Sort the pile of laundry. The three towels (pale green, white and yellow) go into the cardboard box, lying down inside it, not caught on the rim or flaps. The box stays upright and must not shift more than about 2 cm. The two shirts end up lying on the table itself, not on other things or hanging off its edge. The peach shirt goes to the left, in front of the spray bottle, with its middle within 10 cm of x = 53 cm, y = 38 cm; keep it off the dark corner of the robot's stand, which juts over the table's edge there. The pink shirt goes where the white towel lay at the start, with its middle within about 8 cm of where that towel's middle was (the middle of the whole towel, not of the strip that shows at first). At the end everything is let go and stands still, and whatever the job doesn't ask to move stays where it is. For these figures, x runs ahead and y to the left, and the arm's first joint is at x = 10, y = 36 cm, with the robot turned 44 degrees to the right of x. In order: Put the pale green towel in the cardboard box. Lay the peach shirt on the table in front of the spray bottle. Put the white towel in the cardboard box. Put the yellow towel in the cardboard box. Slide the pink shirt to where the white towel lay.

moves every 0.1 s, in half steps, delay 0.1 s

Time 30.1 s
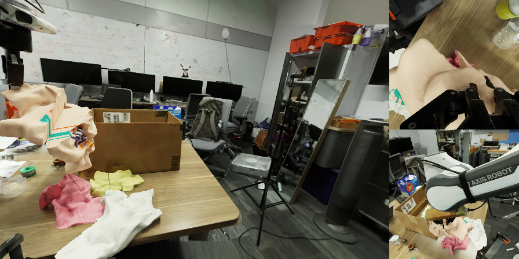C516 R377520361491599495424496564010e418424253

R491496495
R496498496
hold
hold
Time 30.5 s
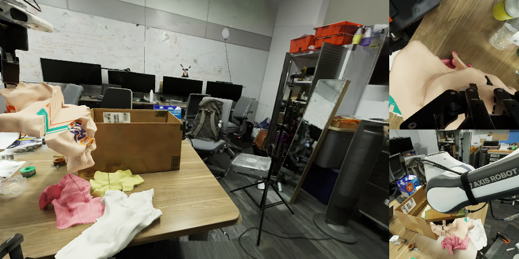C516 R376520360490599496424495565010e417424251

hold
hold
hold
hold
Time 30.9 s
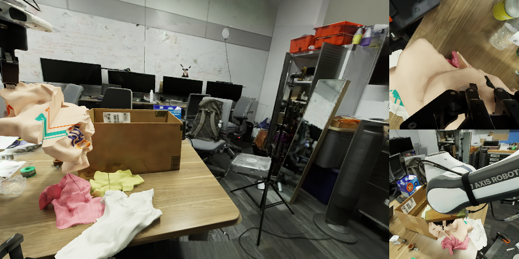C516 R376520360490599497424495564009e417425251

hold
hold
hold
hold
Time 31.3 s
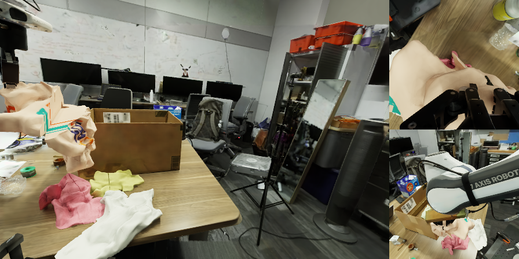C516 R376520360490599497423495564009e417425251

hold
hold
hold
hold
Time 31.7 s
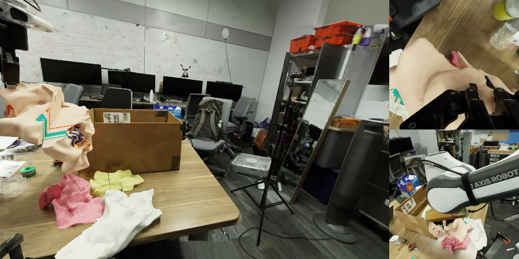C516 R376520360490599497423495564009e417425251

hold
hold
hold
hold
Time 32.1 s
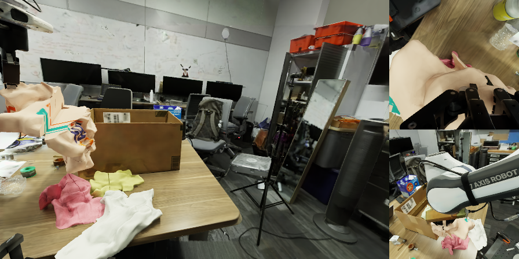C516 R376520360490599496423495564009e417424251

hold
hold
hold
hold
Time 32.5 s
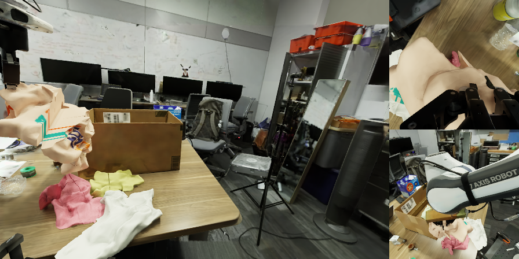C516 R376520360490599496423495564009e417424251

hold
hold
hold
hold
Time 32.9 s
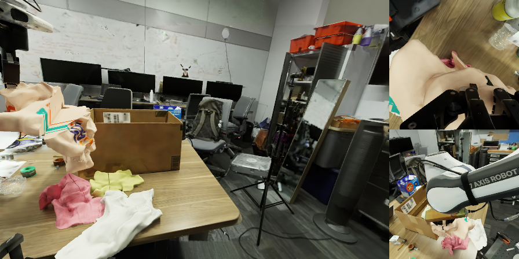C516 R376520361490599496423495564009e417424251

hold
hold
hold
hold
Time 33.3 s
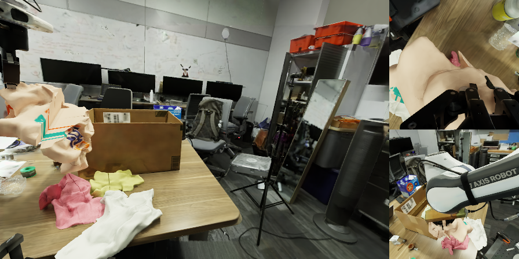C516 R376520361490599496423495564009e417424251

hold
hold
hold
hold
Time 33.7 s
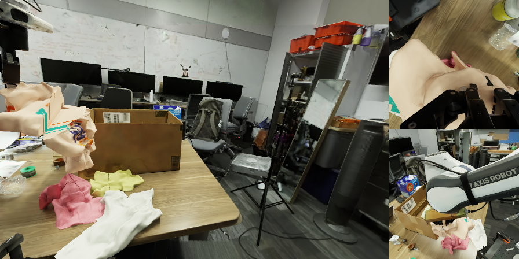C516 R376520361490599496423495564009e417424251

hold
hold
hold
hold
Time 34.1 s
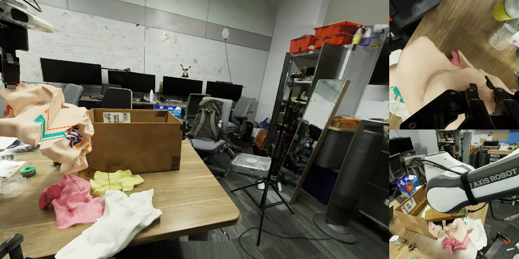C516 R376520361490599496423495564009e417424252

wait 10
R471510490
R442522480
R404552470
R375580463
R379614467500504503490
R398640470499504504490
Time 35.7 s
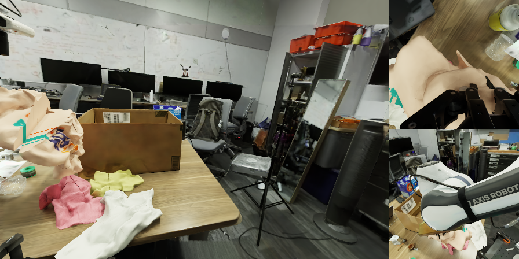C516 R364526356490599496422495563009e417424255

R431662481499504504490
R454674491
R467678495497504506490
R467678495498502509490
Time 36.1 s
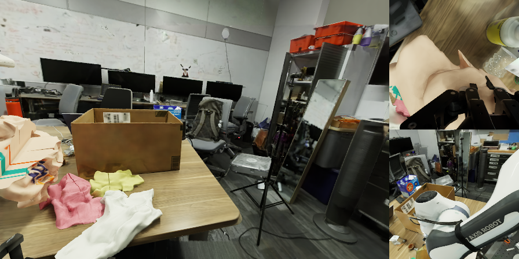C516 R354551353491600496423495563009e420425273

R463666491496502510490
R460656485495502512490
R458648481493502510490
R459640479495502509490
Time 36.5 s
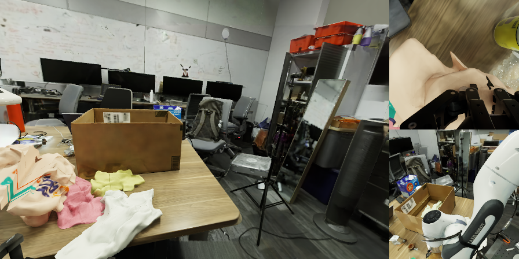C516 R352573353488599496423493564009e424432296

R459632482496502507490
R462632482496502507490
R464614486497502506490
R467600489497502506490
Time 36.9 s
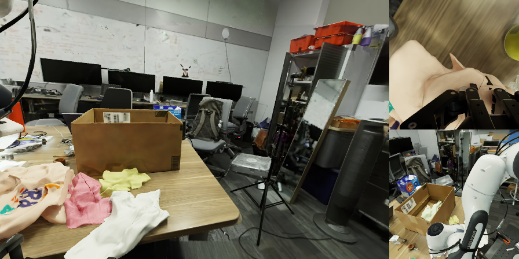C516 R349591351485599493423493564009e422441311

R471564493500502506540
R477536496502502504540
R480514495503502503540
R484504494504500501531
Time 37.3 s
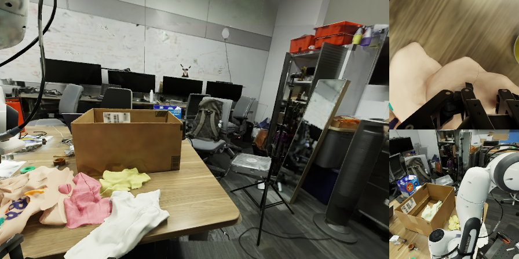C516 R347599351484598492424493565027e418448317

R485500492504500501522
R487500491503500503514
R490502491501500501505
R497502492
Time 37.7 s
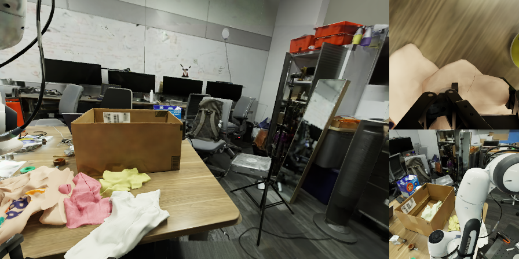C516 R345599351484598493424492564049e418448317

R501502493
R503502494
R503502497
hold
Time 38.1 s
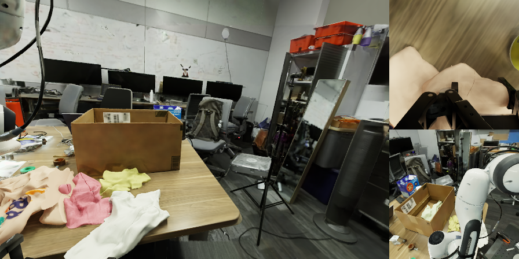C516 R345599350483598494424491564049e417448317

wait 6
R508470500500496500500
R518442500501494499500
R534394501503488497500
R554356500504482493500
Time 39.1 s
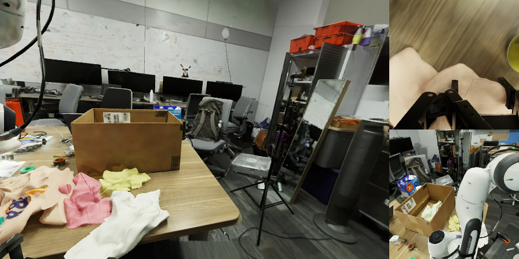C516 R345597351482598494424490564049e419446316

R579332499504476490500
R602324495506474487500
R637348491506470484500
R667378488508470483500
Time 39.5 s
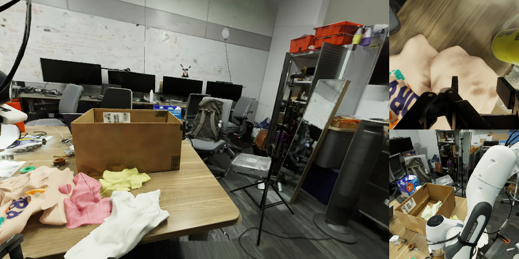C516 R350575353481598493418488557049e427434301

R692422487509470481500
R703452489509470481500
R704472492510472482500
R697480494508472485500
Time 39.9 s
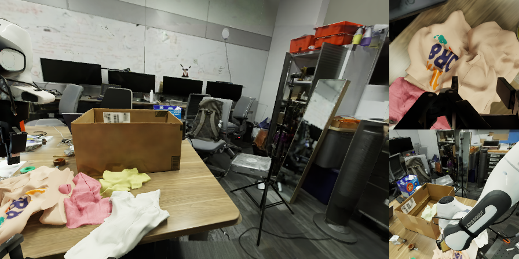C516 R376564354487599494411491545049e423425276

R688484497505472491500
R681486496503472494500
R674492498503474497500
R670496497503474497500
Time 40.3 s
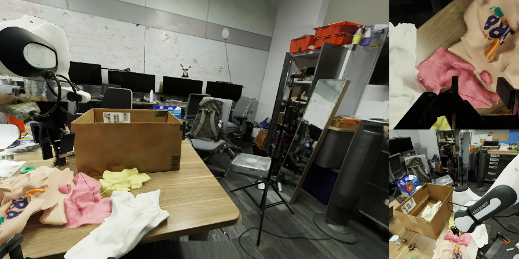C516 R409563355494600497406495533049e420424267

R668510498501472496500
R667522503503470494500
R665542506504470496500
R656560509504470496500
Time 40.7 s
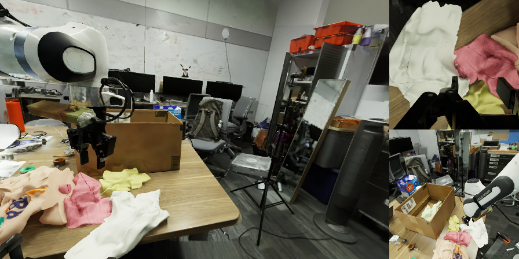C516 R435565355498600498403499522049e425424269

R639572510503472500500
R622580513501474501500
R594570515500478503500
R570558520502482504500
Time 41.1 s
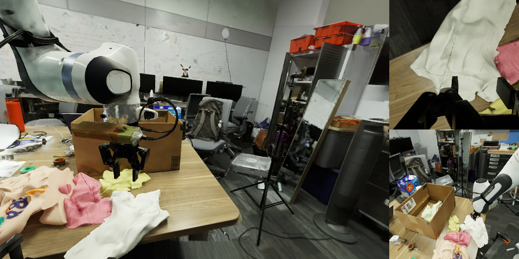C516 R457575354502600499401502512049e436425278

R539536522500486506500
R518518522502490504500
R507506519500492503500
R504498517501494501500
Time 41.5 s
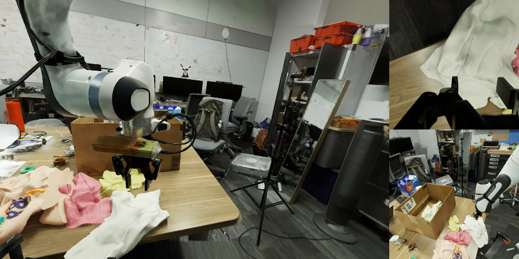C516 R461580355500600499400500509049e445427284

R504496514500494500500
R505496512
R503498508
R502500504
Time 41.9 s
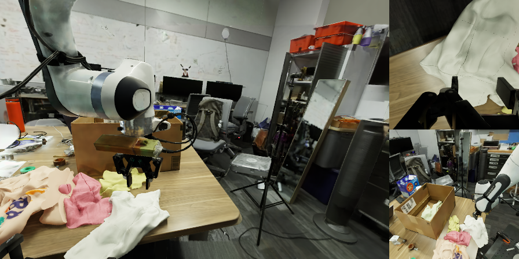C516 R461580357500600500400500507049e445427284

hold
hold
hold
hold
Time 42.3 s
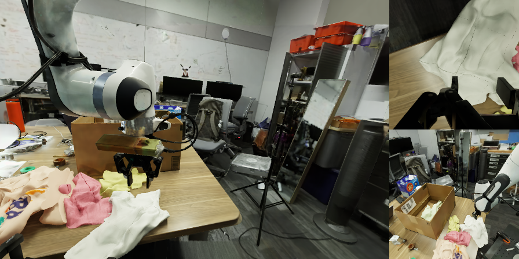C516 R461580357500600500400500506049e446427284

hold
hold
hold
hold
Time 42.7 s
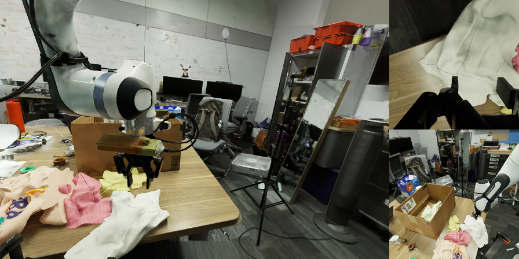C516 R461580357500600499400500506049e447428285

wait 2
R508522500
R517546499
R524580500
R526608504503504503500
R515616511503504506500
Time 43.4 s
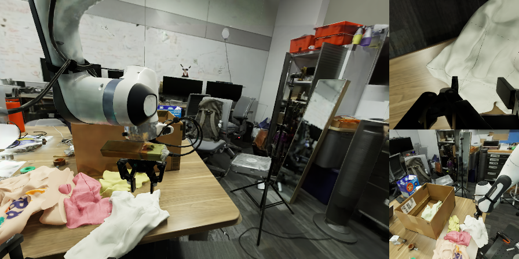C516 R467587355503600498400503503049e452431289

R505612512505506507500
R495602517503506506500
R491592519504506504500
R488580519504504501500
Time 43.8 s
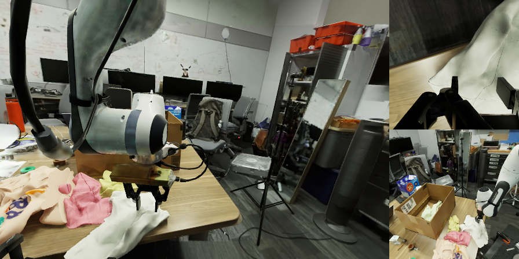C516 R469601354500600497400500503049e461439300

R487572518504504501500
R488550516504506501460
R489530515504506501460
R488516513504506501460
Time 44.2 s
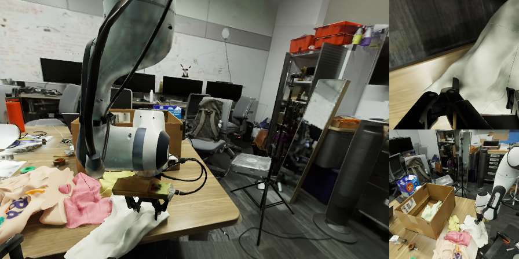C516 R469608355501600497400501503042e463444306

R479516508506504503462e497514519
R476518505504504504471
R482514505506506503480
R488508508504506501489
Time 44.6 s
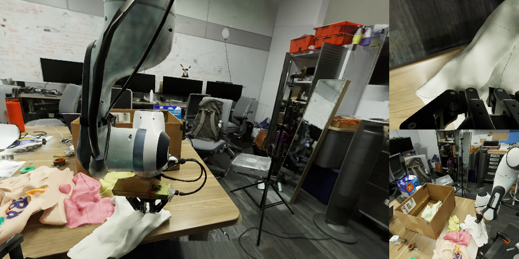C516 R469609355500600498400500503009e463445307

R489504509504506501490
R489504509504506501490
R488504508504506501490
R489504506
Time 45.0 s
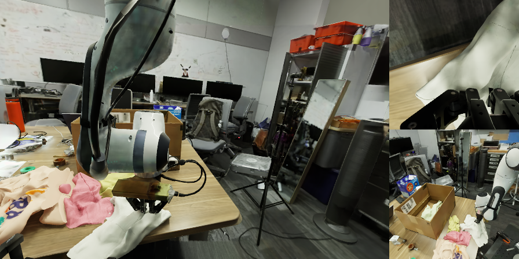C516 R468609356500600498400500504009e463446308

R492504503
R496502502
hold
hold
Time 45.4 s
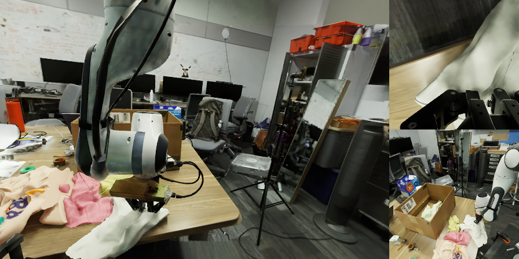C516 R467610357499600499400499506009e463446308

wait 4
R500470500
R499440504
R496392507
R497352506
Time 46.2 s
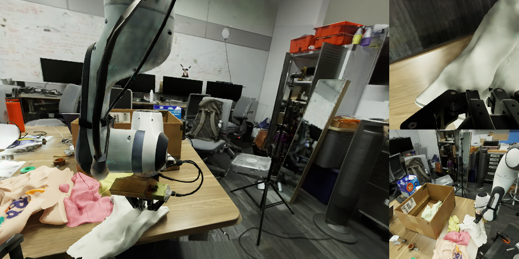C516 R466607359498600501400498507009e462443304

R497320500
R497306494496496496491
R491304492494496495491
R487308494494496495491
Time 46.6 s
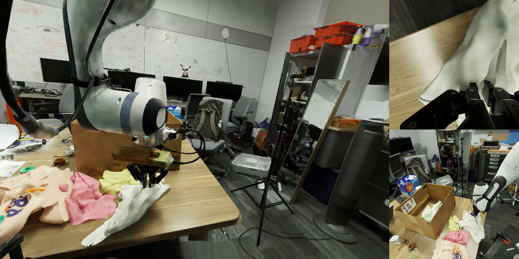C516 R466582366497600503400497508009e453432290

R482314502493514496491
R478318512494530497491
R473320530496542499491
R465324541497550500491
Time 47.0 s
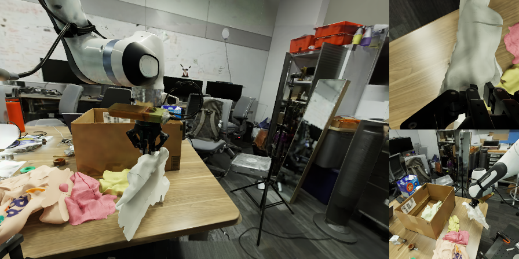C516 R465559369500600501402500518009e437425278

R456328552497554503491
R451334561496554504491
R448338566497556506491
R447340571498556509491
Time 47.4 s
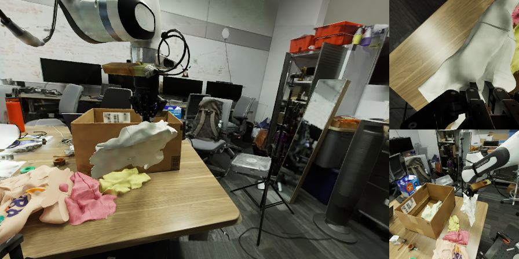C516 R462534378503600501410502544009e427423271

R447342571498556509491
R449344572496554507491
R453358568495550509491
R460372566495544509491
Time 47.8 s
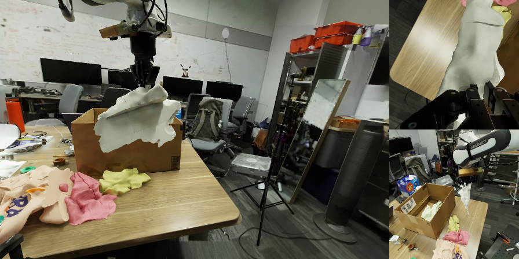C516 R455508390503600503429500571009e427424272

R467402554495534509491
R474426544493526510491
R480458528492516509491
R481480515492506509491
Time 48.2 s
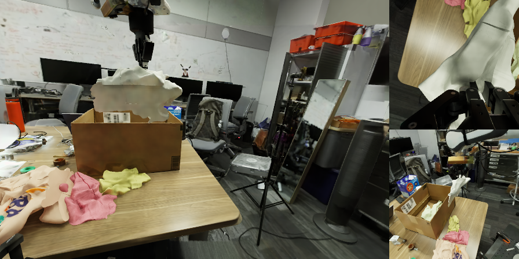C516 R453494397503600503442499582009e431424276

R483492507493500507491
R483496501495498506491
R481496497495496506491
R481496494493496505491
